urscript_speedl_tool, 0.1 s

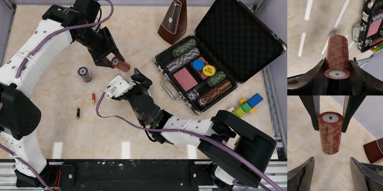R -44 649 288, -45 10 89, 76 -49 43, 61. L -88 629 337, 44 89 11, 79 -45 41, 39. Camera 779, 1 95 31, 100 -1 0

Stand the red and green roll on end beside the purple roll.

speedl(in_tool([-0.032, 0.099, -0.036, 0.10, -0.30, 0.07]), a=5) # right
rq_move(89) # right
speedl(in_tool([0.008, -0.026, 0.018, 0.29, 0.07, 0.01]), a=5) # left
rq_move(255) # left
